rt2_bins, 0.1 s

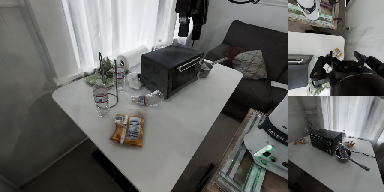R 316 223 421, -25 24 -94, -10 96 28, 88. Camera 135 572 530, 52 -57 -63, -69 -72 7

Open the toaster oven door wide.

0 134 121 122 121 130 145 2
